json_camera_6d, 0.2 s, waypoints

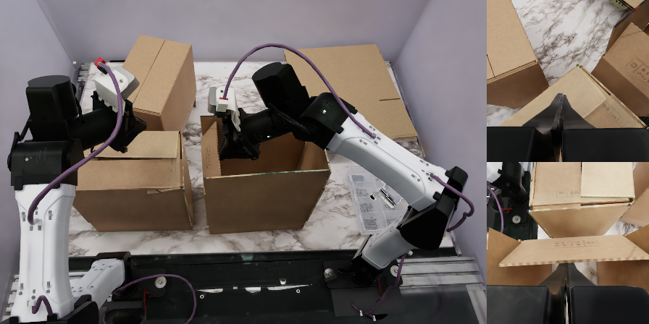R -47 -18 736, -88 30 36, -6 -84 55, 0. L -211 -78 717, 54 -40 74, 79 54 -28, 0. Camera 933, 4 -50 -86
{"right": {"position": [-0.047, -0.018, 0.736], "rotation": [-0.463, -0.461, -0.758, -0.060, -0.836, 0.545], "gripper": 0.000}, "left": {"position": [-0.211, -0.078, 0.717], "rotation": [0.286, -0.740, -0.609, 0.793, 0.540, -0.284], "gripper": 0.000}}

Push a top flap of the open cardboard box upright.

{"right": {"position": [-0.064, -0.030, 0.729], "rotation": [-0.437, -0.460, -0.773, -0.018, -0.855, 0.519], "gripper": 0.000}, "left": {"position": [-0.211, -0.078, 0.717], "rotation": [0.286, -0.739, -0.610, 0.793, 0.540, -0.282], "gripper": 0.000}}
